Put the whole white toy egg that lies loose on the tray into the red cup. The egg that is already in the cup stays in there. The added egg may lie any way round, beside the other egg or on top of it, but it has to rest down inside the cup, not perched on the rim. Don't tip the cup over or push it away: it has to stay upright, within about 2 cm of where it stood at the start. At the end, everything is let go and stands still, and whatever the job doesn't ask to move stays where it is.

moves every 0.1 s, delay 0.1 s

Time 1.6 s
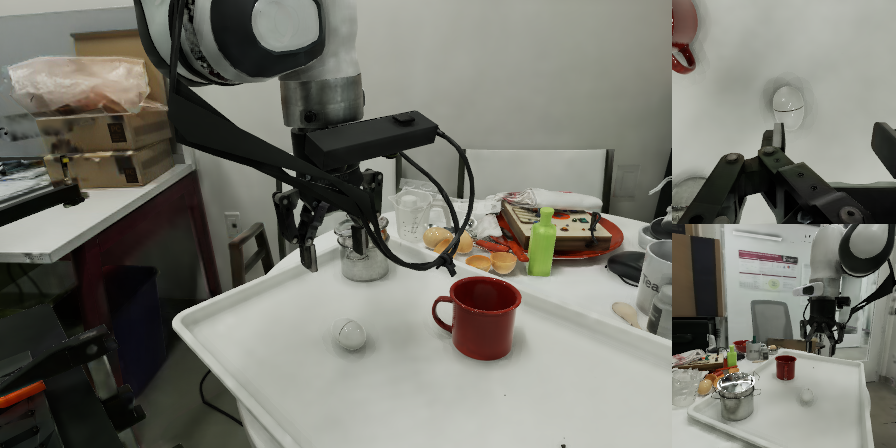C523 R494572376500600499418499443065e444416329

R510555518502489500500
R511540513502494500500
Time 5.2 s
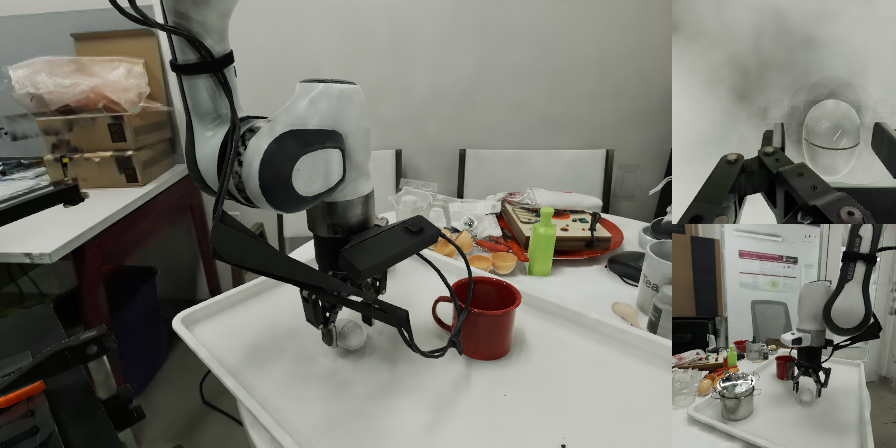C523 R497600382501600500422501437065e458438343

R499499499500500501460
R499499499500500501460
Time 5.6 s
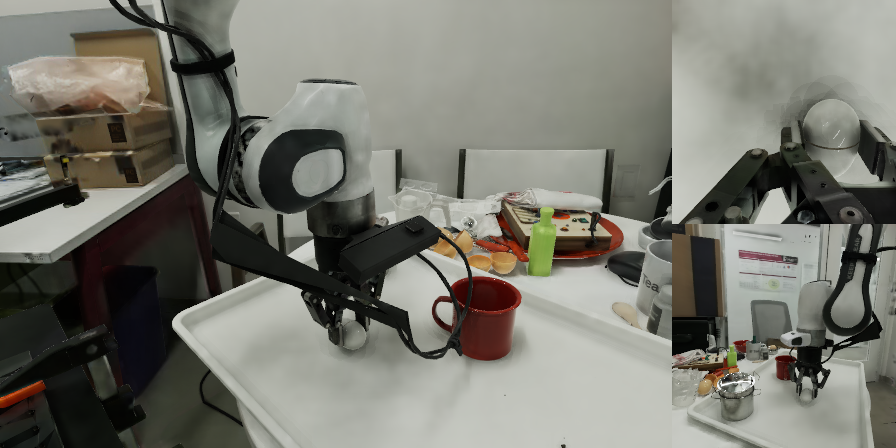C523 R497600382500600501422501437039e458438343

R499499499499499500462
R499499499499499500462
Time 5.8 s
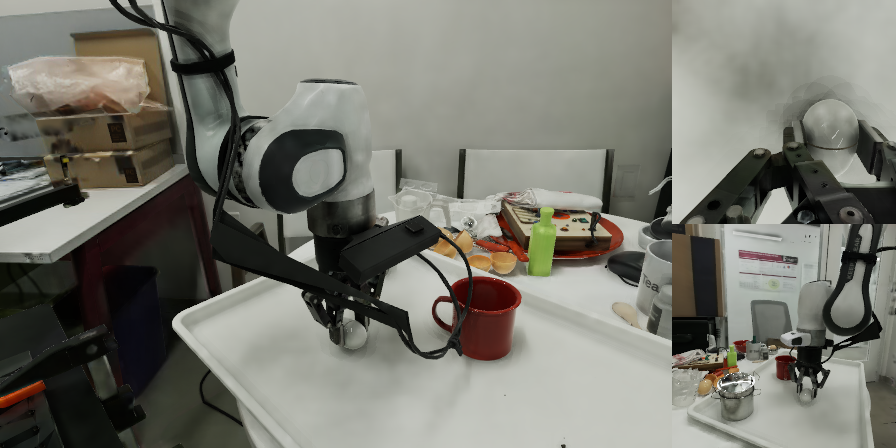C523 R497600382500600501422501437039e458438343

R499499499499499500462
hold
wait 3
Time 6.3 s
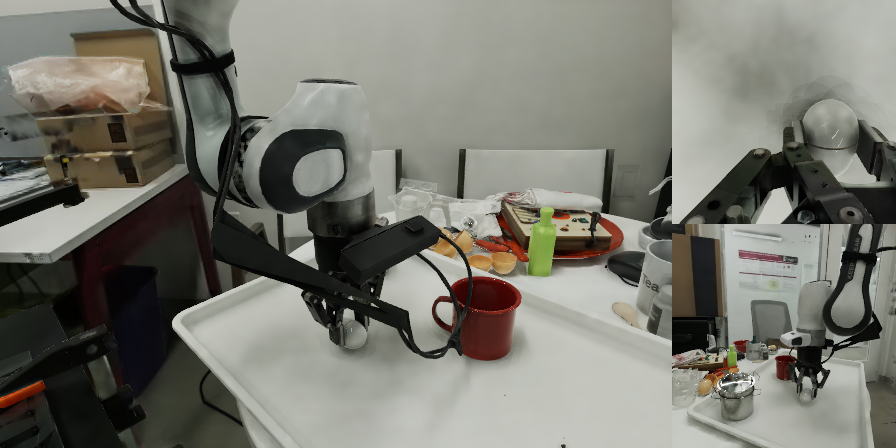C523 R497600382500600500422500437039e458438343

hold
hold
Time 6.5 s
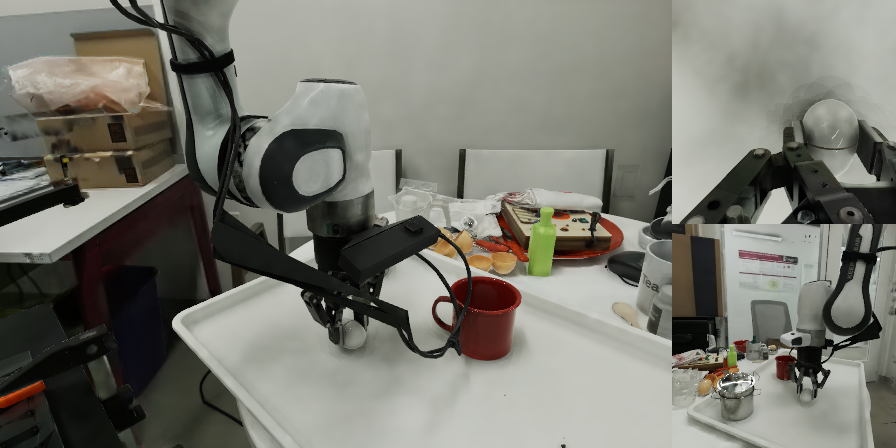C523 R496600382500600500423500437039e458438343

hold
hold
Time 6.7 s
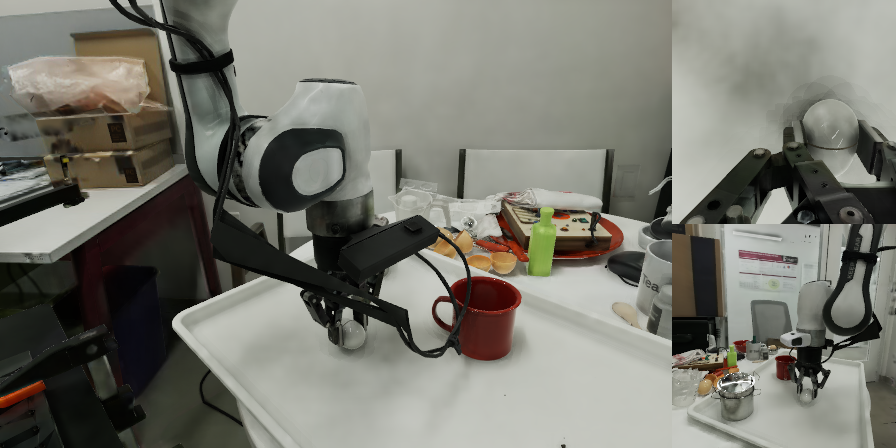C523 R496600382500600500423500436039e458438343

hold
hold
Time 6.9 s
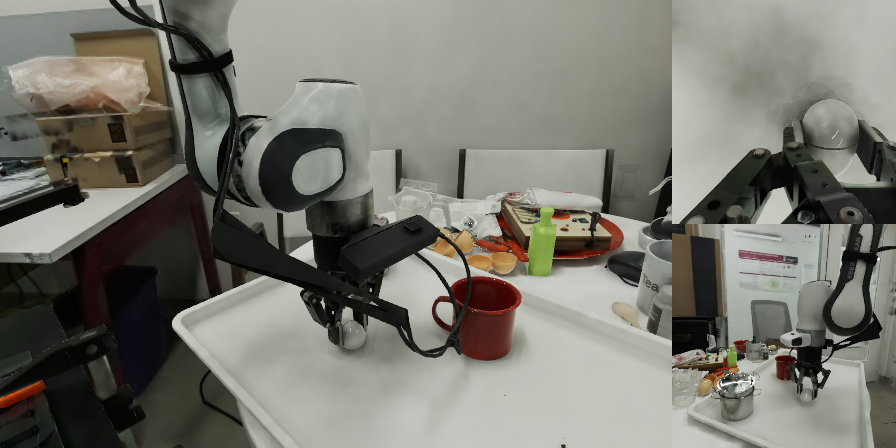C523 R497600382500600500423500436039e458438343

hold
hold
hold
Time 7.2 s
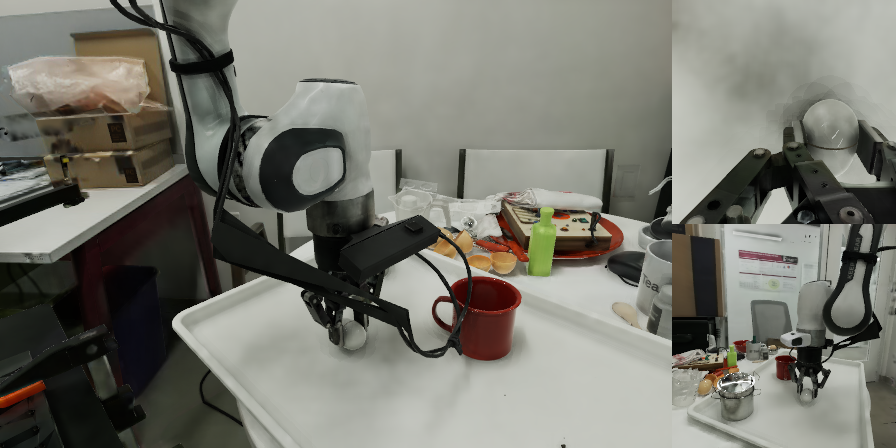C523 R497600382500600499423500436039e458438343

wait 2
R500491500501502500490
R501484500501504500490
R506467499500507500490
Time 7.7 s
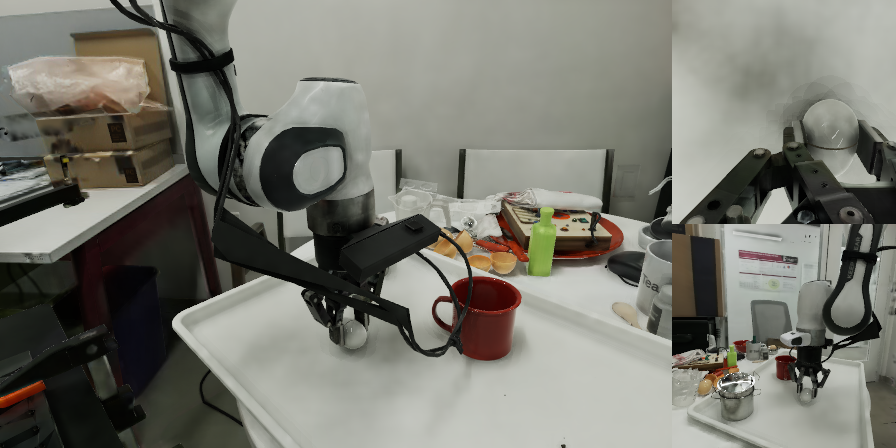C523 R497599382501600500422500437039e458437343

R511452497500511501490
R526441496500514501490
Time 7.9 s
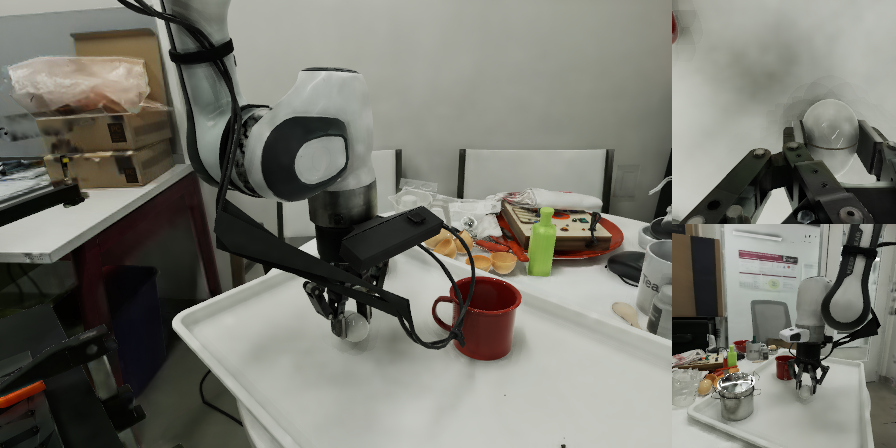C523 R499594383501600499420500440039e456433341

R538436494501516501490
R553445493501518501490
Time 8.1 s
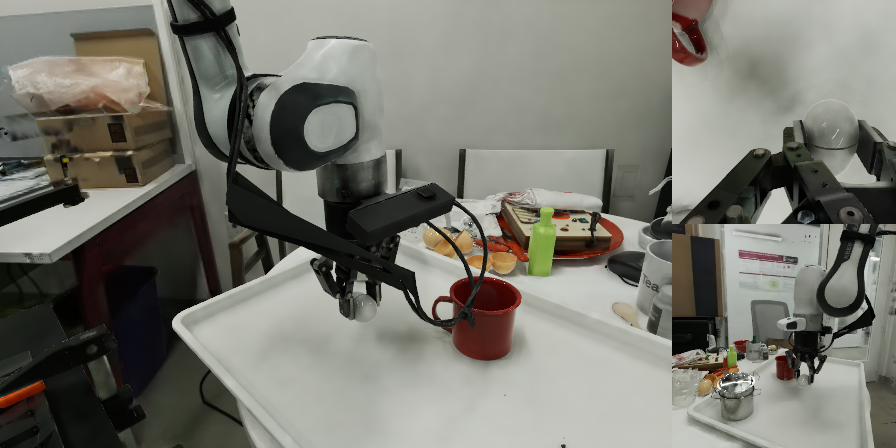C523 R504585382501600499416500445039e454428337

R564456493501519501490
R572474494502519501490
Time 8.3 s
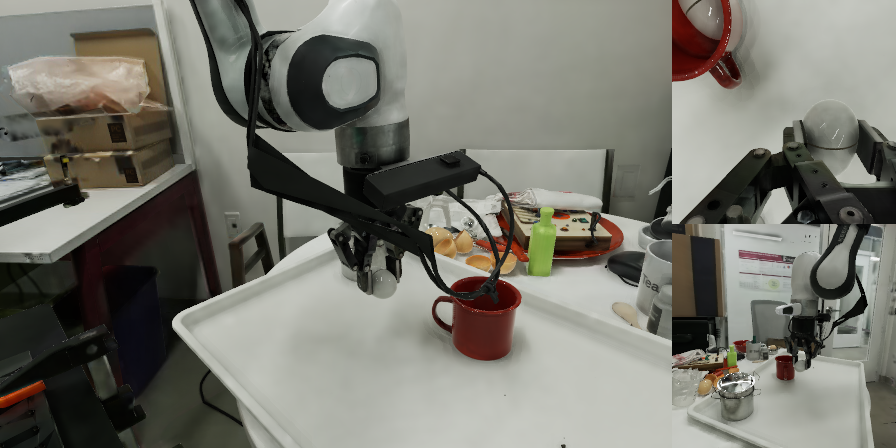C523 R513575380501600498412500453039e453425334

R576488497502518501490
R569502500502515502490
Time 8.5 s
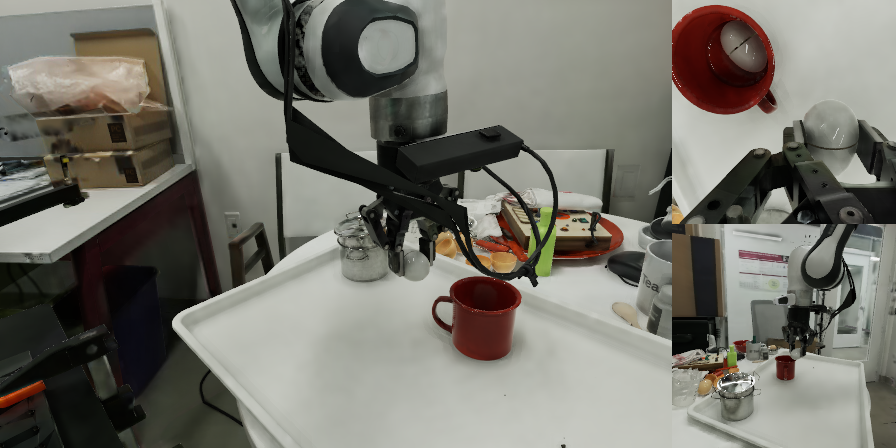C523 R524570378502600499408501461039e455424331

R563512503502512502490
R548519506502509502490
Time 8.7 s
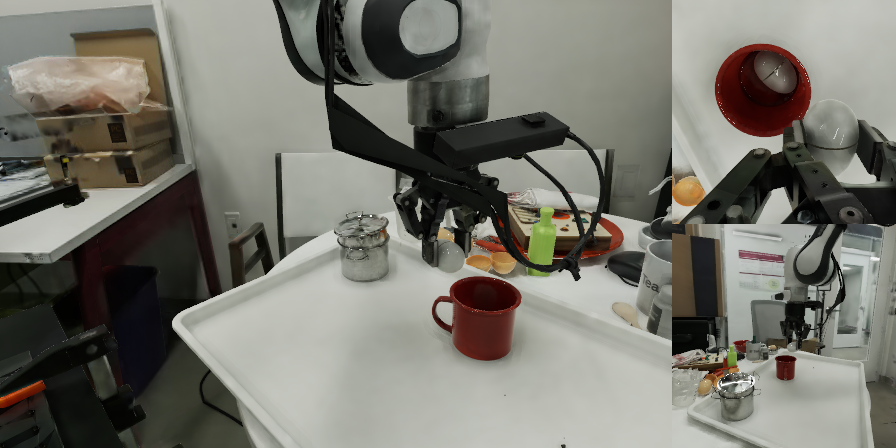C523 R534569377501600498406501467039e458427331

R536522508502506502490
R522520509502504501490
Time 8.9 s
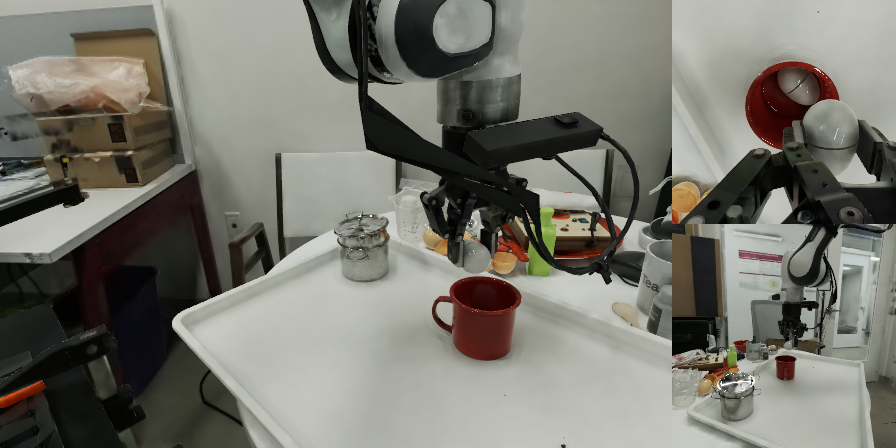C523 R539570377501600498405501469039e461430331

R513516509502503501490
R507512508502502501490
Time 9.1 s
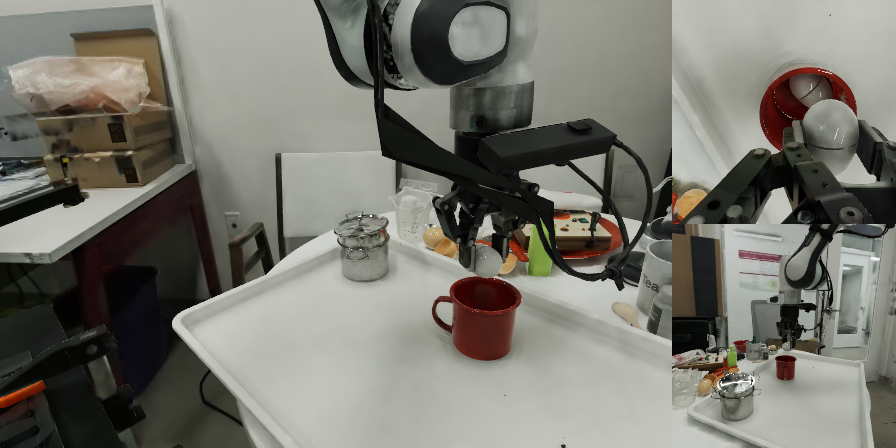C523 R541572377501600498405501470039e462432332

R505510507502502502490
R504509506502502502490
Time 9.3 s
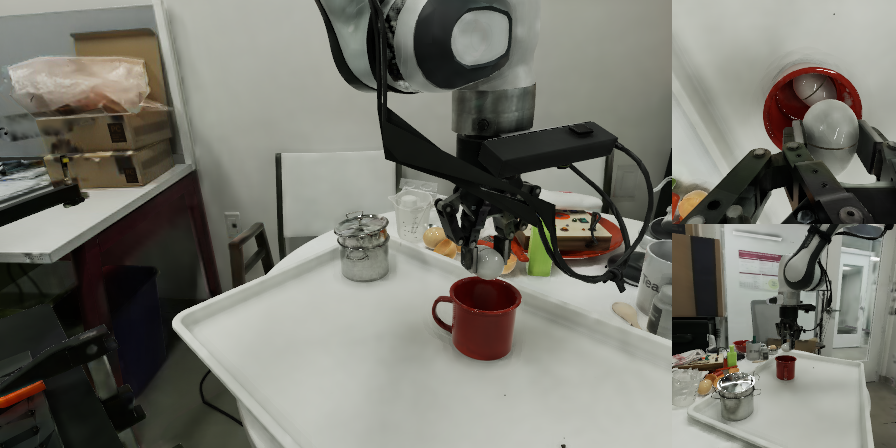C523 R542572377501600498405501470039e463432332

R503509506502502502490
R503509505
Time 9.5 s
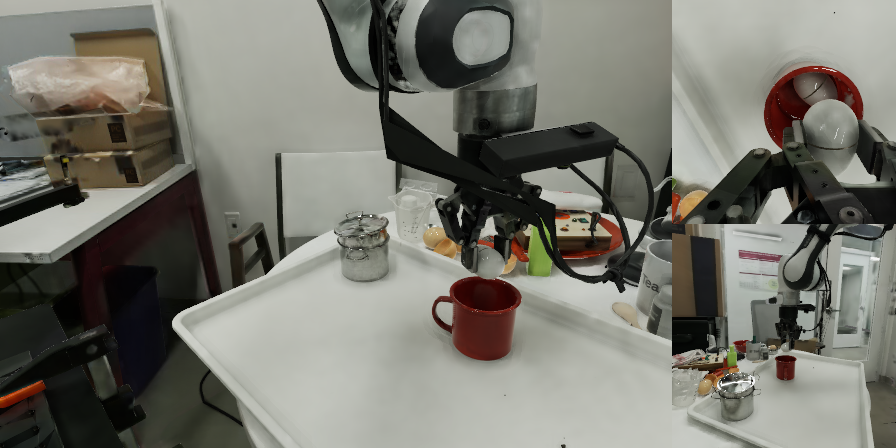C523 R542572378501600499404500471039e463433332

R502507504
R501504503
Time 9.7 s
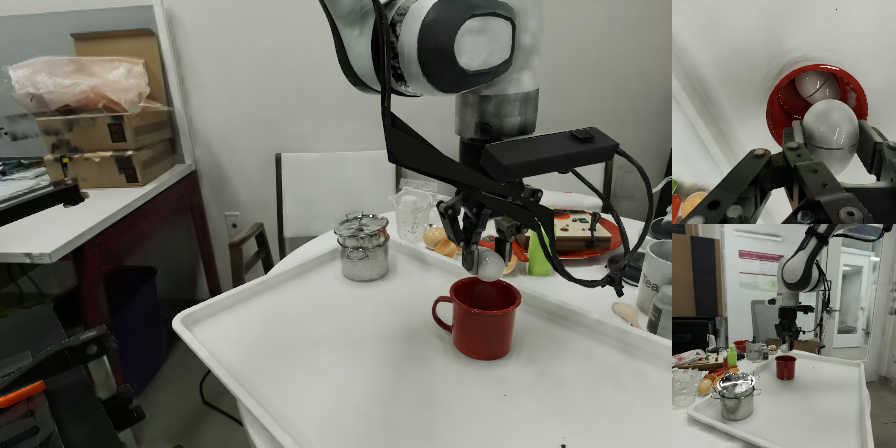C523 R543574378500600499404500472039e464434333

hold
hold
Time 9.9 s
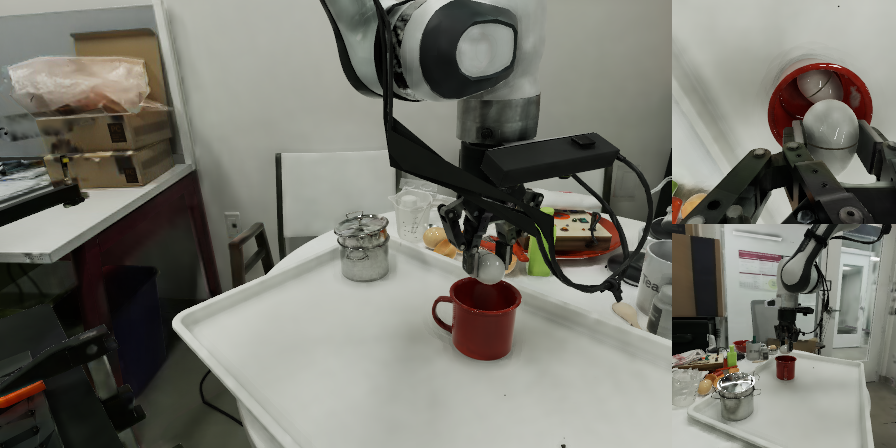C523 R543575379500600500404500472039e465435333

R499498500
R499498499
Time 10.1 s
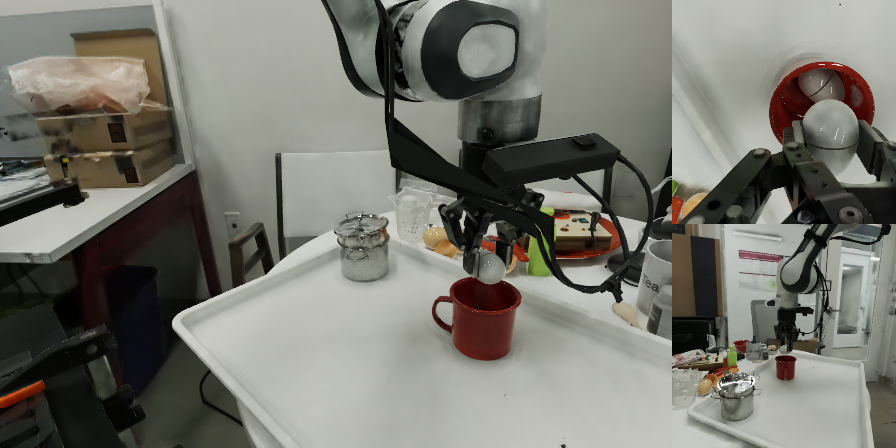C523 R543575379500600500404500472039e465435333

R498498499
R498498499
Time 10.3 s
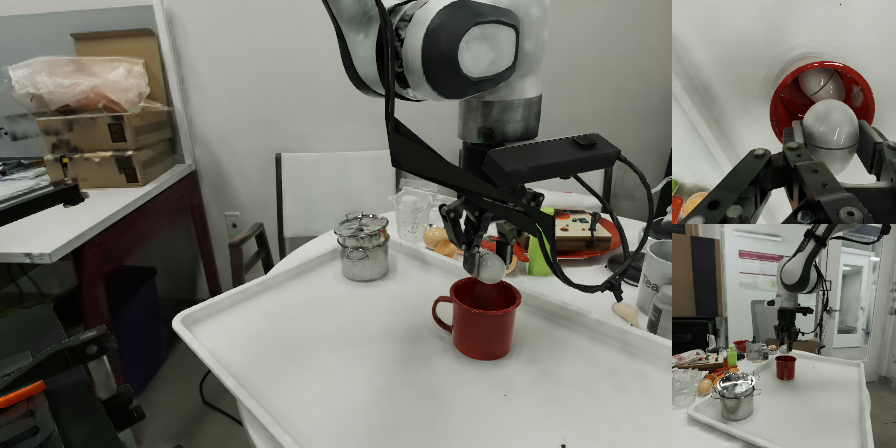C523 R543575379500600500404500472039e465435333

R498498499
R499498499
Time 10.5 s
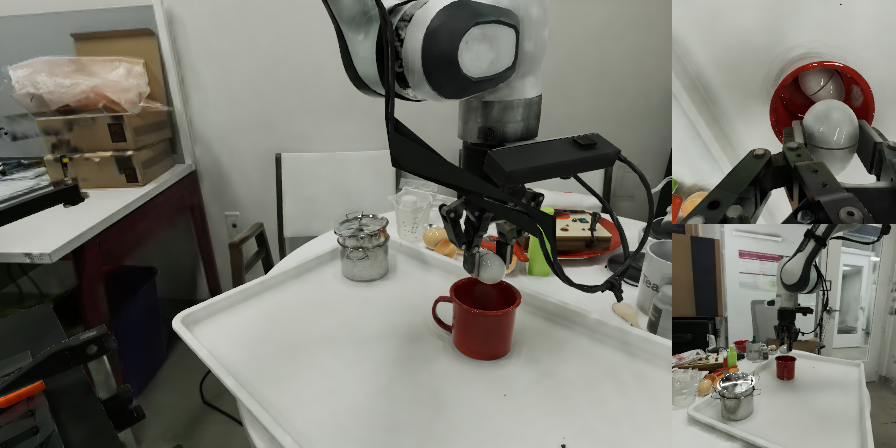C523 R543575379500600500404500472039e465435333

R499498499
R499498499
R499498499
R499498499
R499498499
R499499499
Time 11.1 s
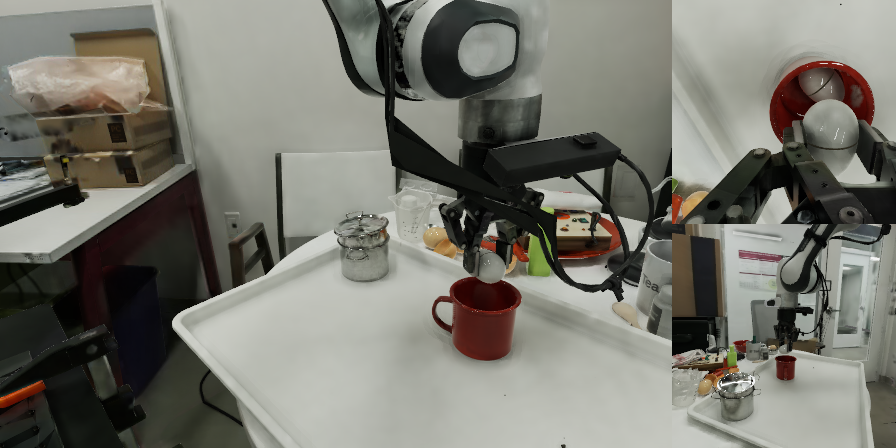C523 R543574379500600500404500471039e465435333

R498500499
R498500499
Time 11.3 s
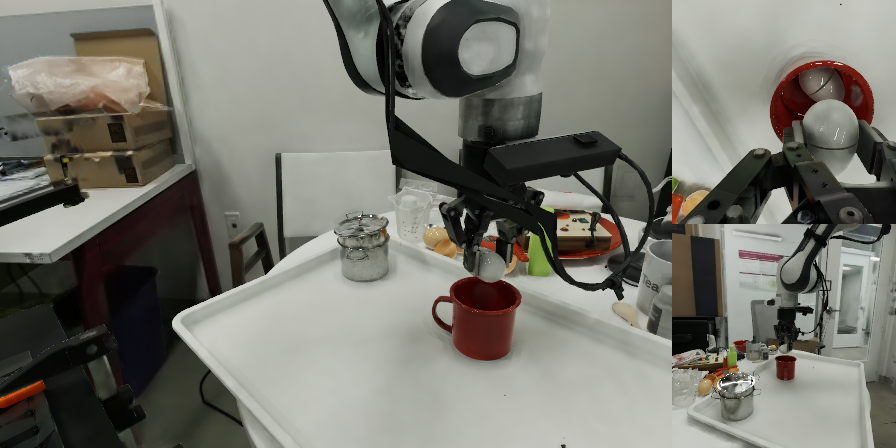C523 R543574379500600500404500471039e465435332

R498500499
hold
hold
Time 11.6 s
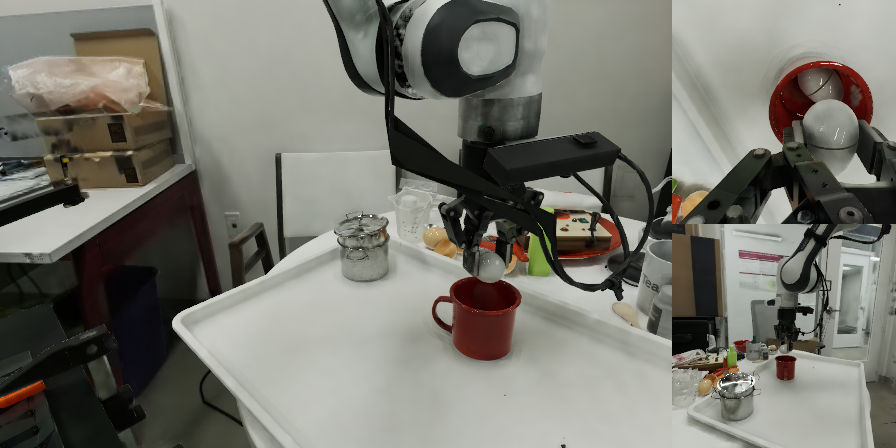C523 R543574379499600500404499472039e465435332

hold
hold
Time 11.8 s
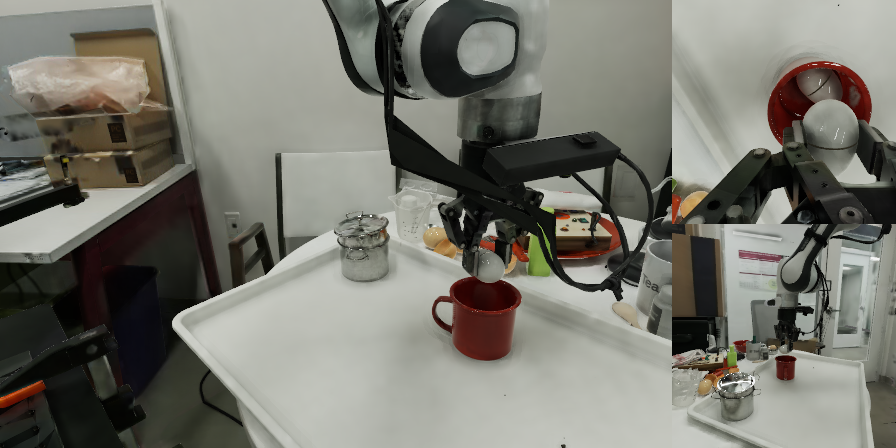C523 R543574379499600500404499472039e465435332

hold
R502505500
R503509500
R503518500
R504526501
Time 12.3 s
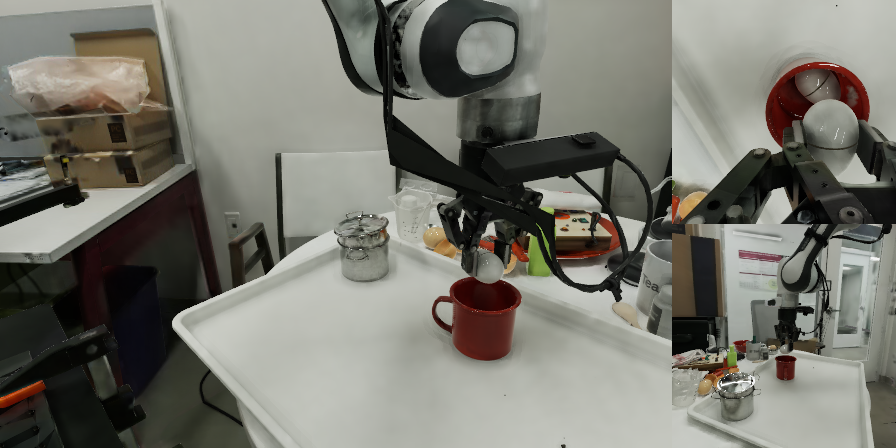C523 R542574378499600500404499472039e465435332

R505532501
R507535503
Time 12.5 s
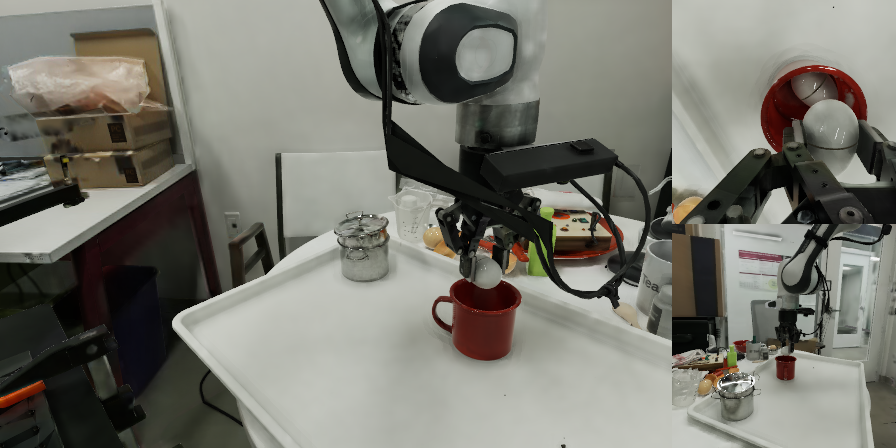C523 R541577378498600499404498472039e465436333

R508533504
R510529506
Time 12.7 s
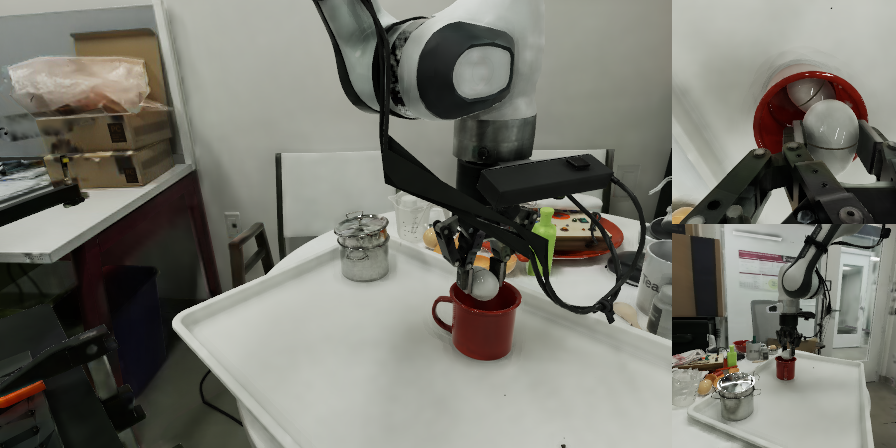C523 R540582377498600499404497472039e466438333

R511523506501500497490
R511519507502500497490
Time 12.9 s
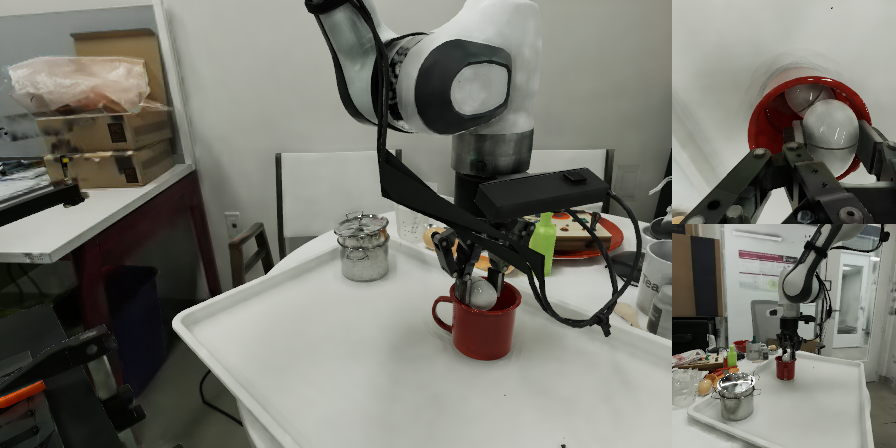C523 R540583377498600499404498472039e467439334

R510519506
R510516506
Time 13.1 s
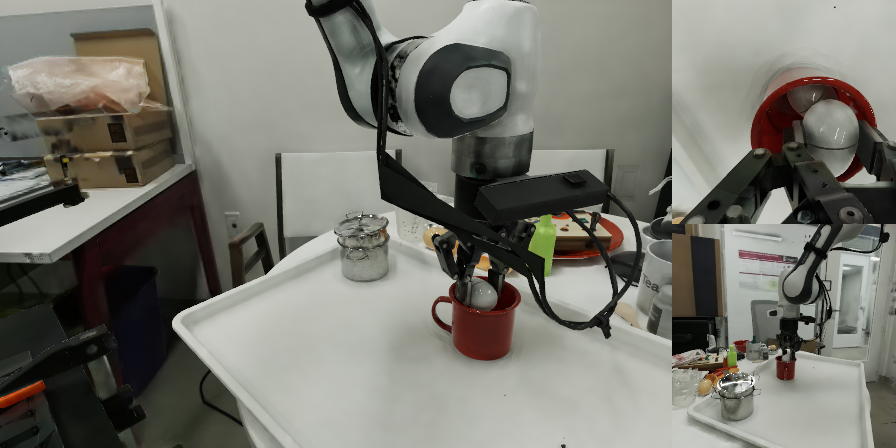C523 R540584377498600499404498472039e467440334

R510512506
R510510506
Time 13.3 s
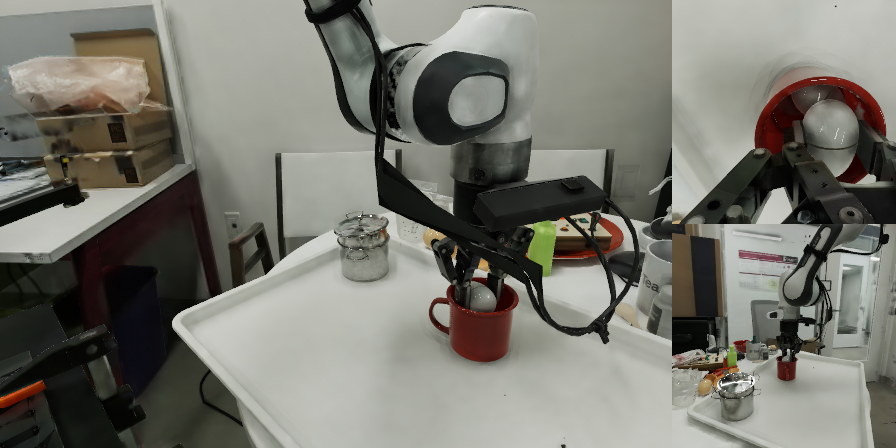C523 R540586377499600499404498472039e468441334

R511509506
R510509506
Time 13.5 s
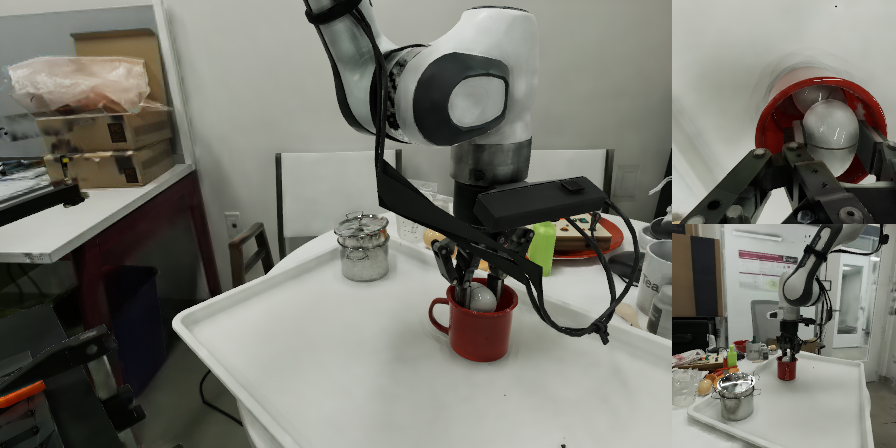C523 R540586377499600499404499472039e468441334

R509508505
R506507504
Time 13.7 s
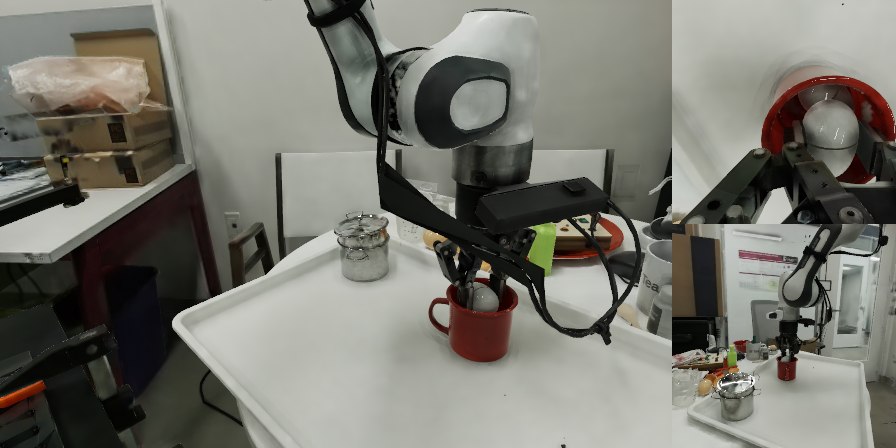C523 R542587378500600500404500472039e468442335

R504504502
R502501501
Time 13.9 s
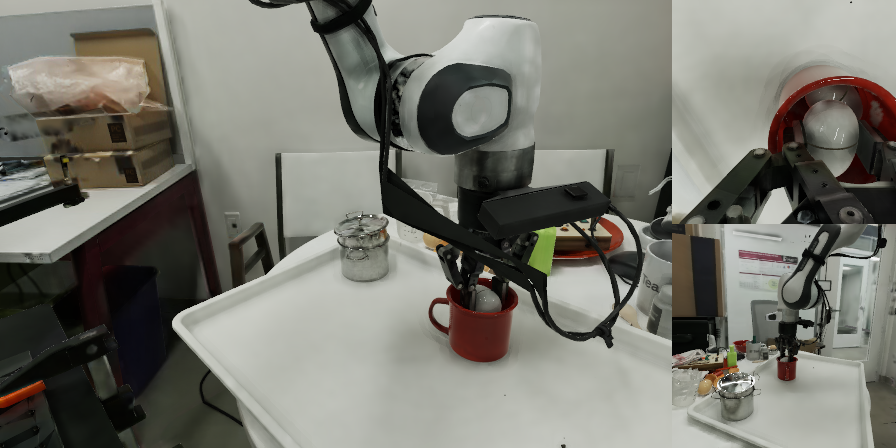C523 R543588378500600500404500472039e469443335

hold
R499498500
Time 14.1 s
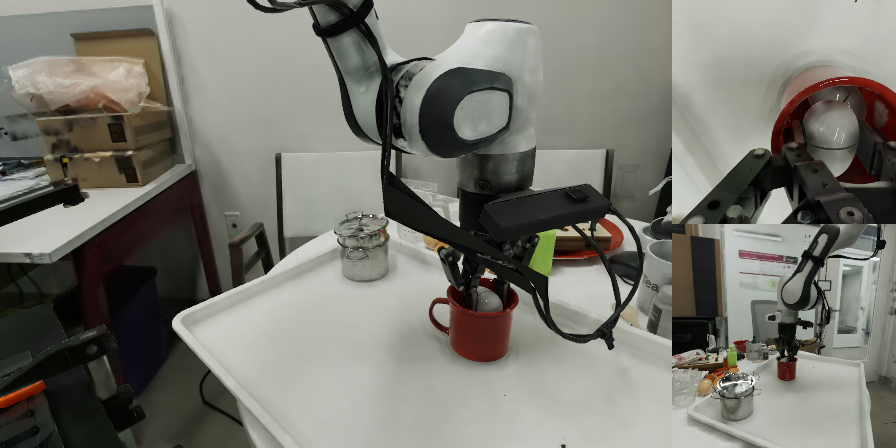C523 R543588378500600500404500472039e469444335

R499498500
R498498499
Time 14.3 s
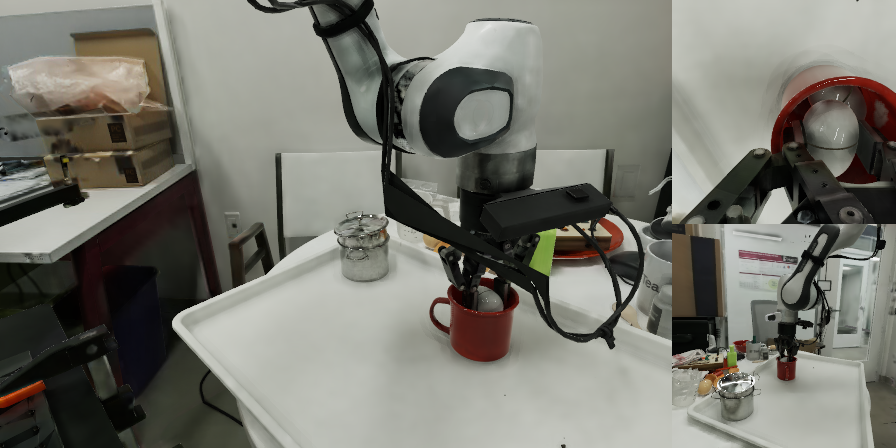C523 R543588379501600501404501472039e469444335

R498498499
R498498499
R498498499
R498498499
R498498499
R498498499
R498498499
R498498499
R498498499
R498498499
R498499499
R498499499
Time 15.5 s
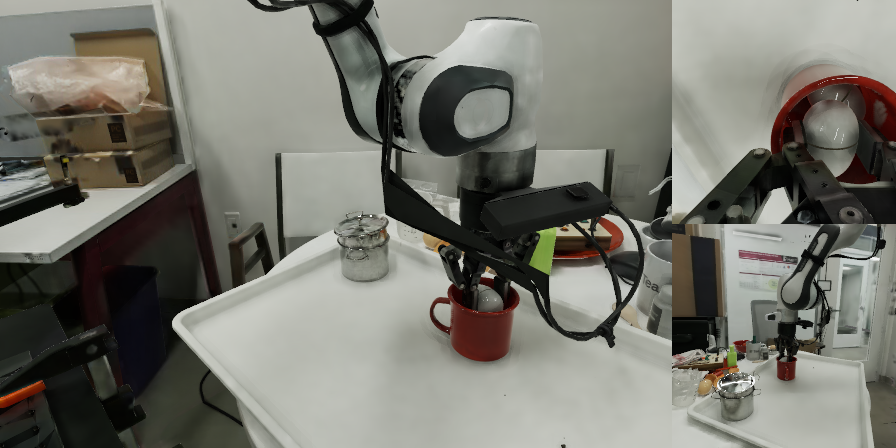C523 R543588379501600501404501472039e469444335

R498500499499500501514
R499500499499500501506
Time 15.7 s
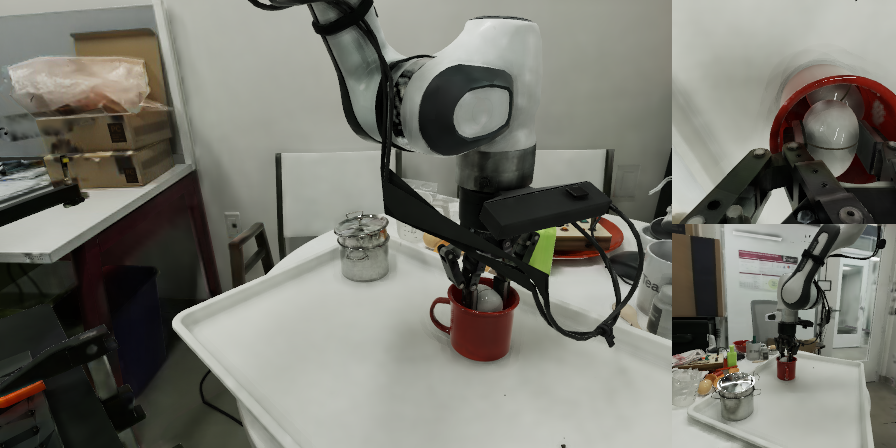C523 R543588379500600500404501472039e469443335

R499500499499500500507
hold
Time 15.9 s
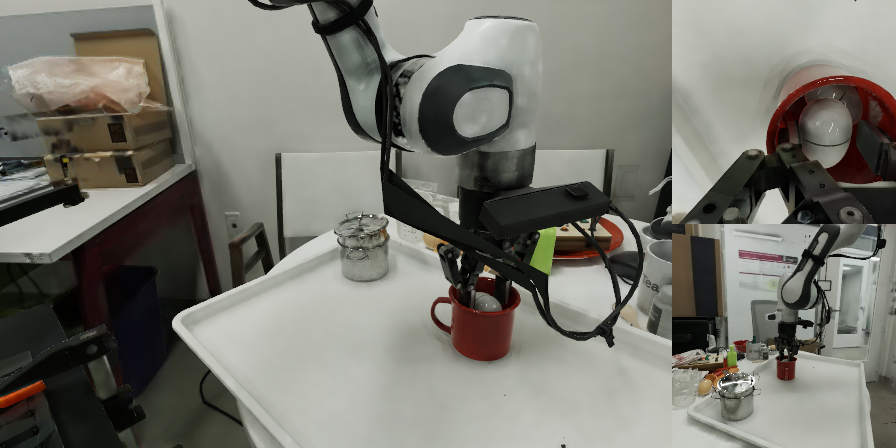C523 R543588379500600500404501472045e469443335

hold
hold
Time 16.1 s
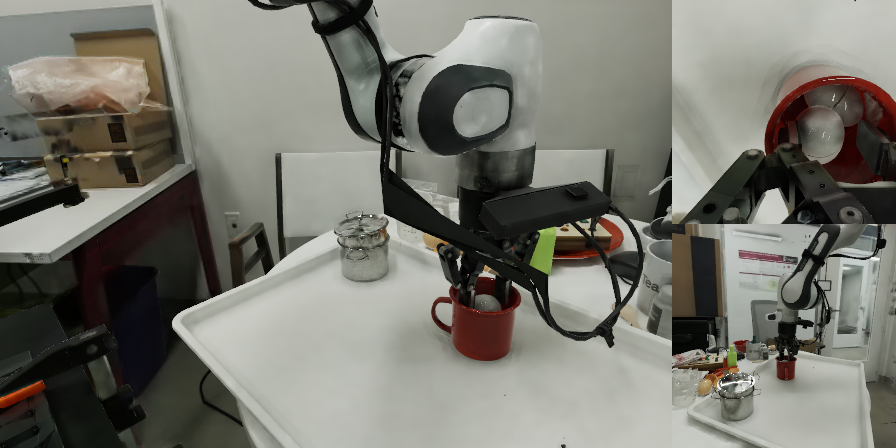C523 R543588379500600500404501472046e469443335

hold
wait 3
R500495499
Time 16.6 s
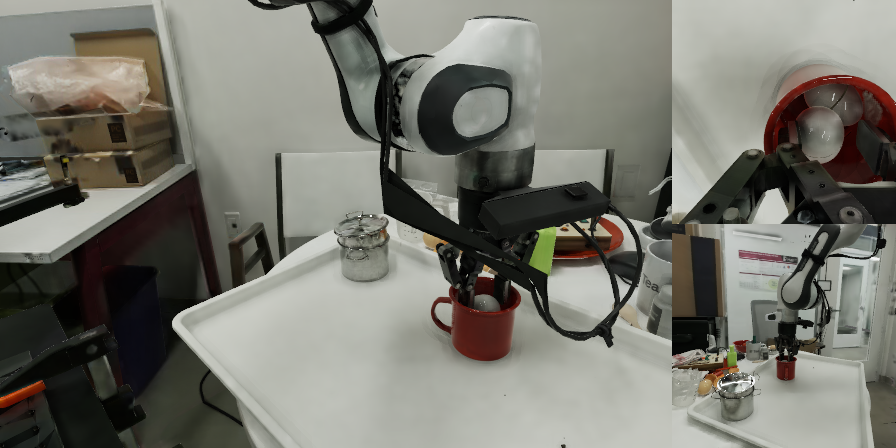C523 R542588379500600500404500471046e469443335

R500490498
R499476497
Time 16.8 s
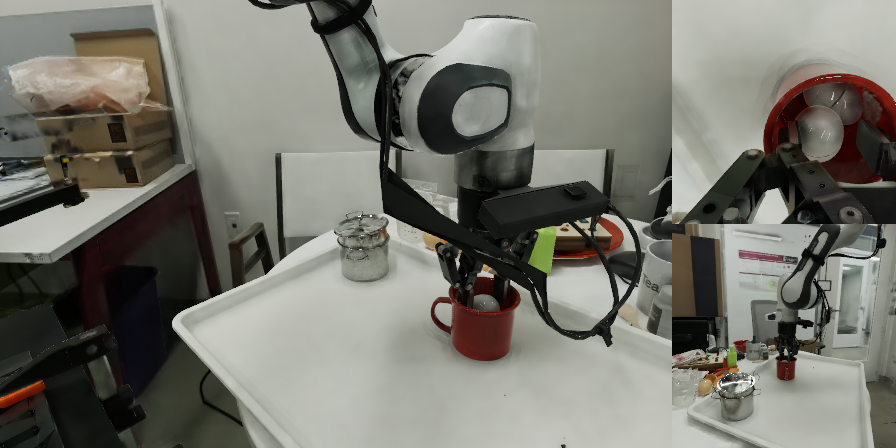C523 R542587379500600500404500471046e469443335

R498464496
R498450496
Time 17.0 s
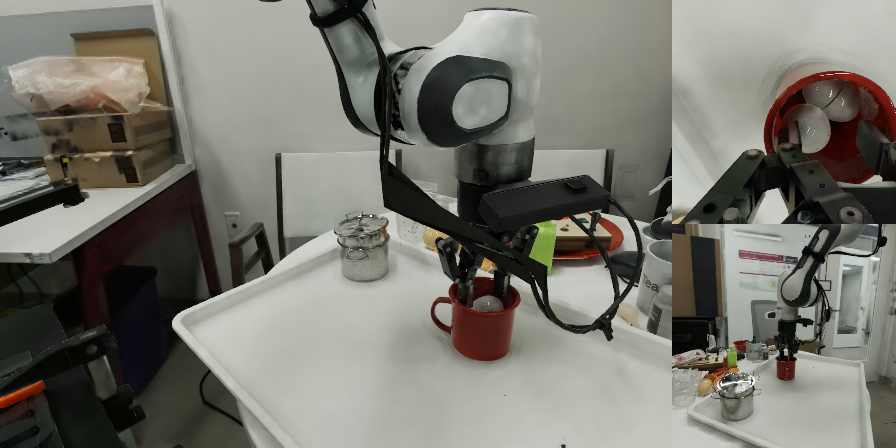C523 R542584379500600500404500471046e467440334

R497440496
R497442495
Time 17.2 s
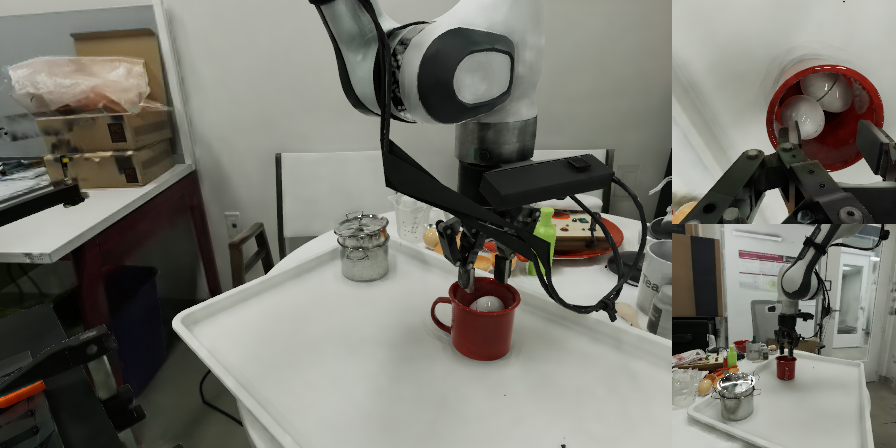C523 R542576379500600501404500471046e465435332

R497448494
R497463494499500499540
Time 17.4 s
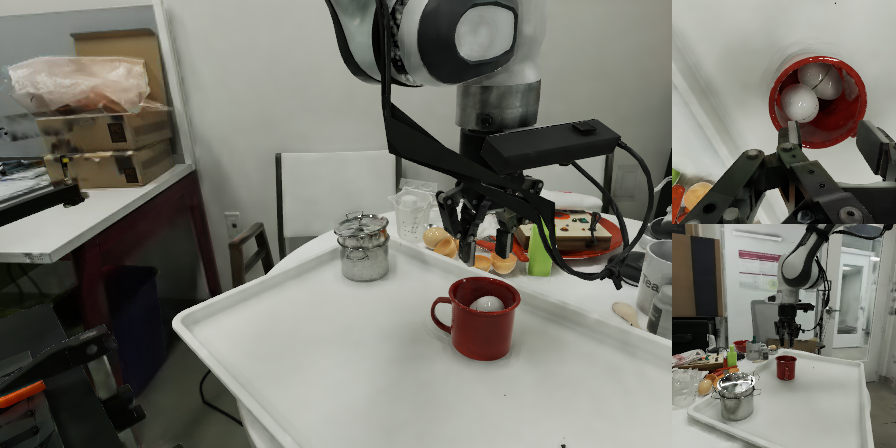C523 R542566379499600501404500471046e462430330

R498475494499500499540
R499489495498500499539
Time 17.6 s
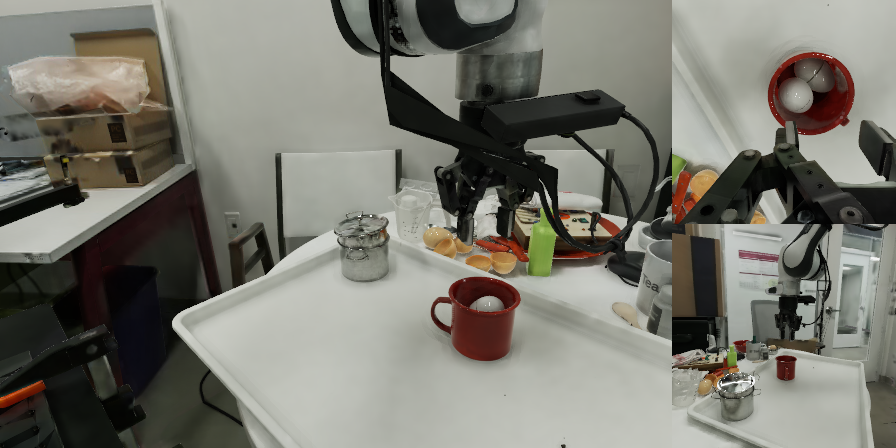C523 R541561379499600501404500471058e460427329

R501496496498500499529
R503500496498500499520
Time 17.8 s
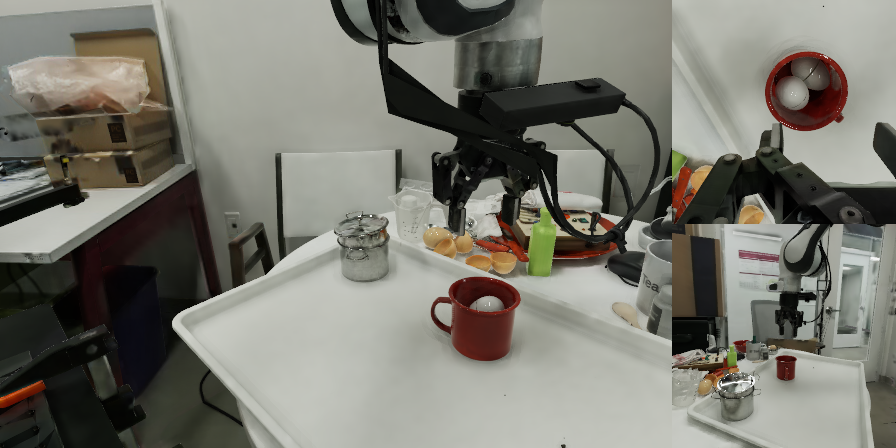C523 R541560378499600501404499471077e459426328

R504501497499500499511
R504501497
